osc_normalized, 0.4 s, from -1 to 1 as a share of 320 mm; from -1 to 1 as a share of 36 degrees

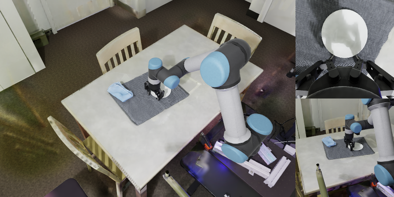R 582 118 20, 0 0 -100, -99 -15 0, 65. Camera -32 759 1162, 44 -42 -80, -69 -72 0

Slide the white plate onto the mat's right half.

[0.010, -0.060, 0.002, 0.000, 0.000, 0.000, -0.53]
